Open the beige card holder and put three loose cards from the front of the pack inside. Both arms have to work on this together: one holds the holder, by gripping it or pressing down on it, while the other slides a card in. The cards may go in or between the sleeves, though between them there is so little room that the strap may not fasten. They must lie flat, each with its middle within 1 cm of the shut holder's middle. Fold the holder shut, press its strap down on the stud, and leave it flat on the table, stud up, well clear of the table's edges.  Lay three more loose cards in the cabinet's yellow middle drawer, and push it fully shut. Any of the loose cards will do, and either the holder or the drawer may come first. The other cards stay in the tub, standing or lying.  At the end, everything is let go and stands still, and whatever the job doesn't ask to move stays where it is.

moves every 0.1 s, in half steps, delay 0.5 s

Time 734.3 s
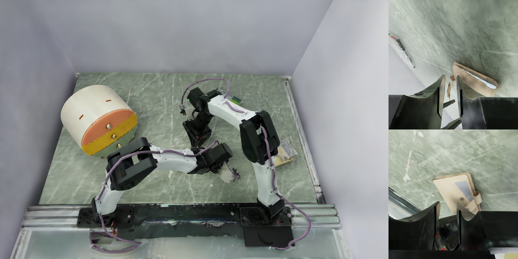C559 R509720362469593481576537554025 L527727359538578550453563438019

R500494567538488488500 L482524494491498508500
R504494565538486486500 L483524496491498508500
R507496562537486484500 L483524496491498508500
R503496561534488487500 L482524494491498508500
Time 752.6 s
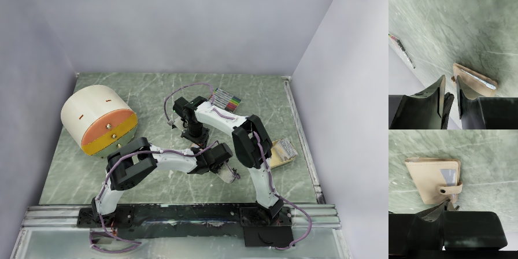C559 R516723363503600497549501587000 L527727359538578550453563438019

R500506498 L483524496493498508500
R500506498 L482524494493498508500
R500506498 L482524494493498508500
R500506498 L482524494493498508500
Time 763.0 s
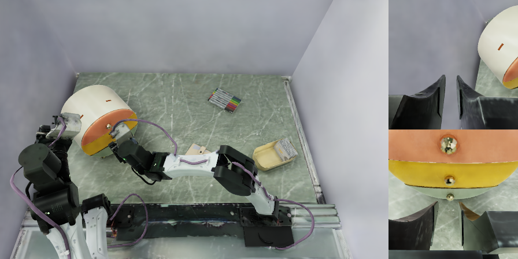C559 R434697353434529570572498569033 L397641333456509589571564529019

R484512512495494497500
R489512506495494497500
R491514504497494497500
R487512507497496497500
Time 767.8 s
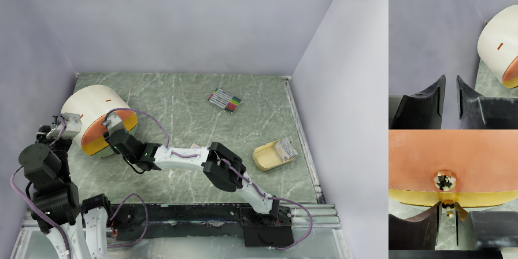C559 R426698362434530569572499569020 L397641333456509589571564528019

R557498451
R553498454
R548498459
R554498456
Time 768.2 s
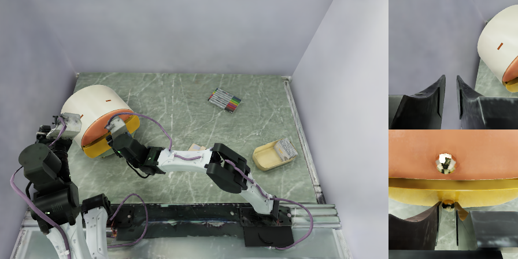C559 R430698358434529569572499569020 L397641333456509589571564528019

R544498466
R539498471
R537496474
R539496473
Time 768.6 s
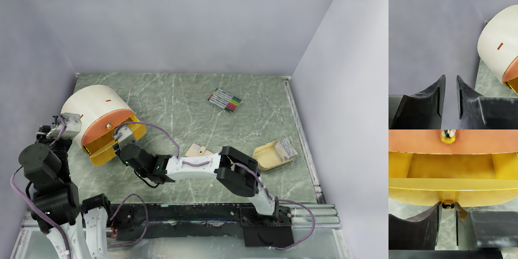C559 R437698350434530569573499569020 L397641333456509589571564528019

R537496474
R534496478
R532496479
R532496479
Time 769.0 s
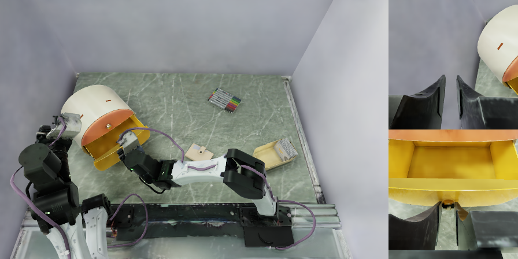C559 R441698345435530570573499569020 L397641333456509589571564528019

R532496479
R529496483
R526496488
R523496491
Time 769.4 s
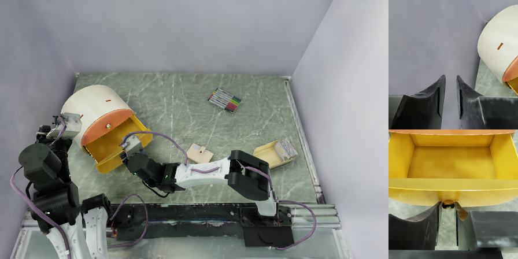C559 R444698343435530570573499569020 L397641333456509589571564528019

R521496491
R521496491
R521496491
R519496494
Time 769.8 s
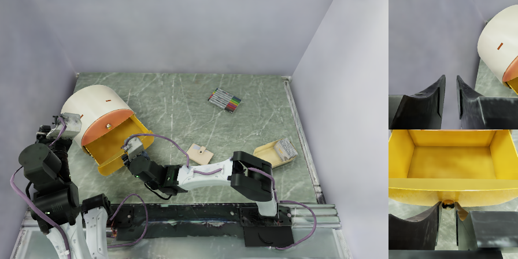C559 R446698341435530570573499569020 L397641333456509589571564528019

R512496499
R507496503
R503496503
R502496502
R502496502
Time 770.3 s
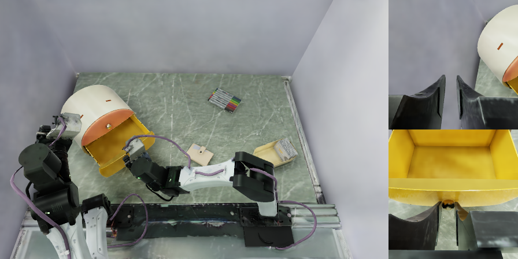C559 R447698340435530569572499569020 L397641333456509589571564528019

R500496500
R500496500
R500496502
R500496502
R500496500
R498496500
R498496502
R498496502502500502516
R498496500502500502516
R498496500500500502515
R495496497
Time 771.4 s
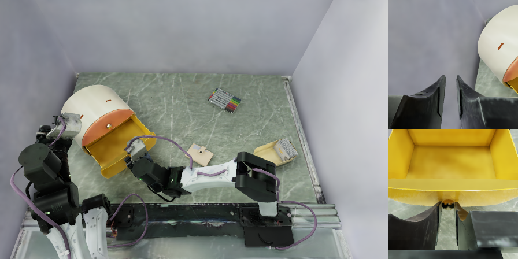C559 R448698339435531569572499569020 L397641333456509589571564528019

R493496495497498507500
R491496496497498507500
R493498495497498505500
R493498495497498505500
R493498495497498505500
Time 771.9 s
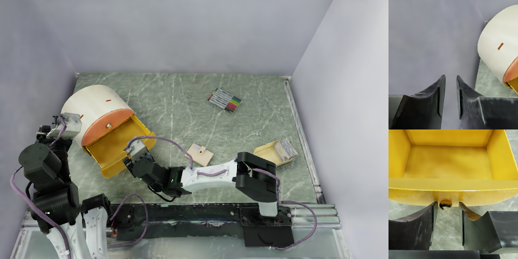C559 R449698340436531570573496568035 L397641333456509589571564528019

R511494477497498505500
R532490460
R561488458
R574482464
R579484479
R585492494498508502500
R585500498496510499500
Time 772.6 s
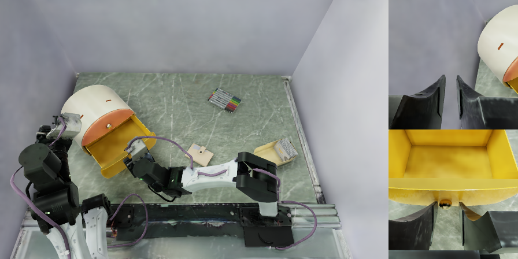C559 R450698339436531570573497568035 L397641333456509589571564528019

R590506501493514495500
R566510504494512493500
R570520513489518486500
R578532520483524479500
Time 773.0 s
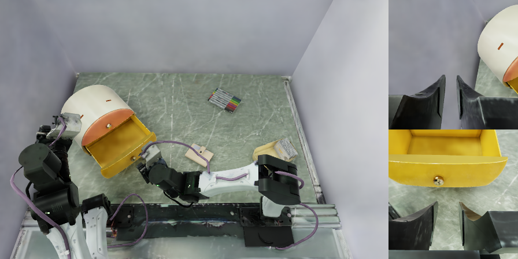C559 R462695333434531568572499570035 L397641333456509589571564528019

R589540522480528474500
R602540527478532472500
R606538526475534471500
R600536526476532473500
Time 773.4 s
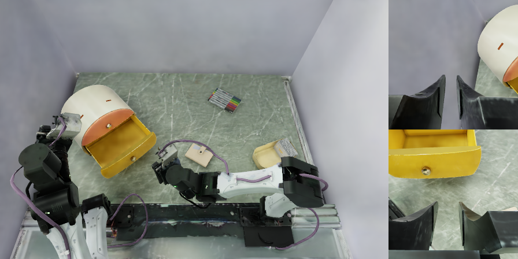C559 R473692332435530570574503567035 L397641333456509589571564528019

R602530525476532473500
R600522526476534474500
R591514521477530478500
R590512519475530479500
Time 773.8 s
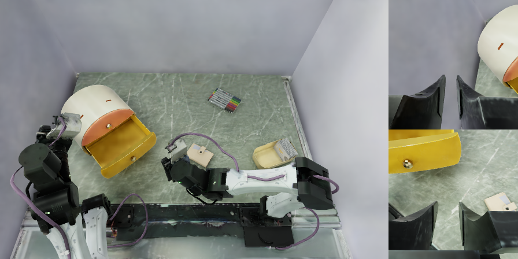C559 R483694335444541572581505559035 L397641333456509589571564528019

R594514517473530477500
R586514512475526479500
R590514511473526479500
R594514510471526478500
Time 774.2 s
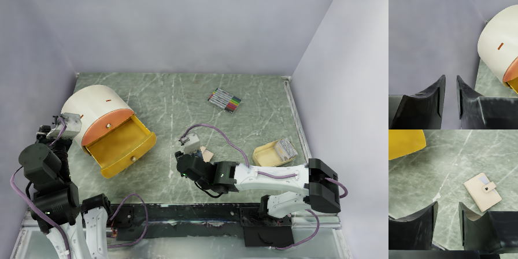C559 R498697339460554575589503545035 L397641333456509589571564528019

R588510510473524479500
R590510509473526479500
R592512507471524478500
R585508506471524480500
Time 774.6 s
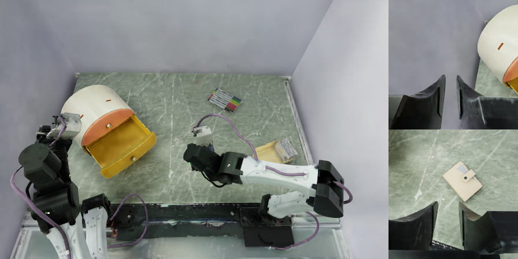C559 R511699343476564573595501531035 L397641333456509589571564528019

R588506508471524480500
R589508505469524478500
R585510504471522478500
R589510503468522476500
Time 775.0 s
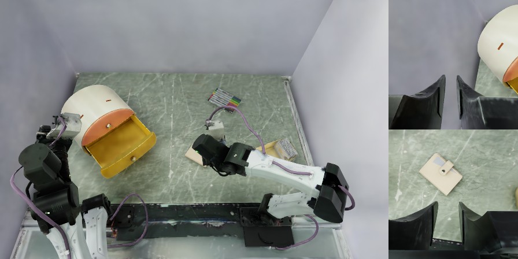C559 R524700346490573568598497517035 L397641333456509589571564528019

R589514503466520477500
R584514502466518477500
R587512504464518477500
R589510503464518477500
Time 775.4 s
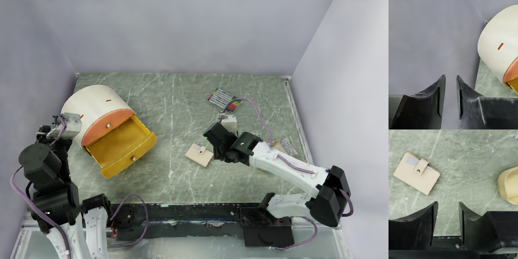C559 R537701349504580560600493502035 L397641333456509589571564528019

R582508503465516479500
R586510502465518479500
R586510500463518479500
R580508501465516479500
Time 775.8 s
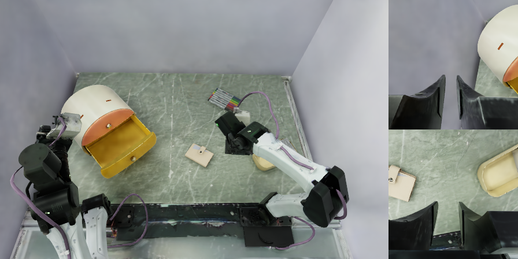C559 R550702352517585549598487488035 L397641333456509589571564528019

R584508502463518479500
R588506501461518480500
R586504500463518481500
R590504499463518479500
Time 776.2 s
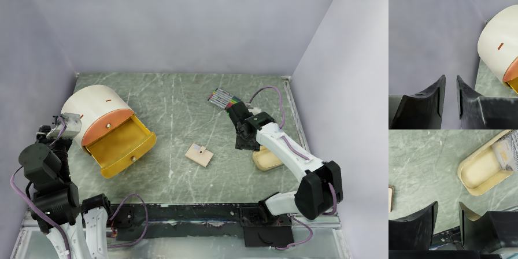C559 R562704355529589536595479477035 L397641333456509589571564528019

R592502499460518478500
R588500499463518479500
R592512499462518477500
R587520496463516479500
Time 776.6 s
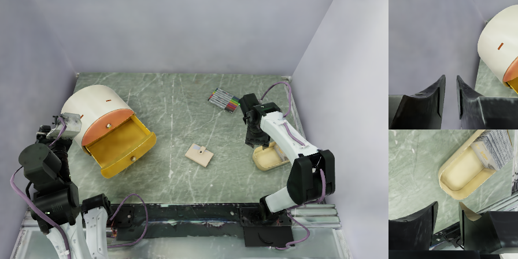C559 R572705357536590522591471469035 L397641333456509589571564528019

R578522493463514481500
R556530492470508484500
R536532488477500487500
R522534487481496490500
